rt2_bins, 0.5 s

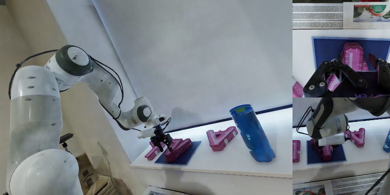R 512 180 69, 0 0 -100, -12 99 0, 67. Camera 39 -464 421, 63 78 -2, 69 -57 -45

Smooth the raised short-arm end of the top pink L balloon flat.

0 193 152 151 127 127 128 245
